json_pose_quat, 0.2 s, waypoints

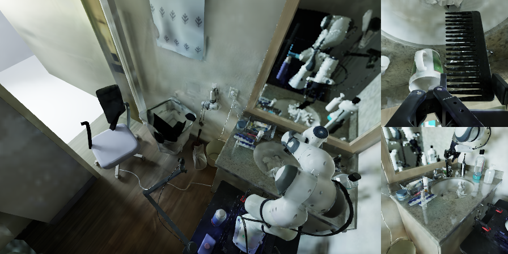R 583 -55 198, 45 -2 -89, 25 96 11, 61. Camera -342 254 1229, 51 31 -80, 52 -86 0
{"arm": {"position": [0.583, -0.055, 0.198], "rotation": [0.230, 0.137, 0.963, 0.022], "gripper": 0.061}}

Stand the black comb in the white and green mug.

{"arm": {"position": [0.595, -0.068, 0.240], "rotation": [0.332, 0.079, 0.940, -0.007], "gripper": 0.021}}
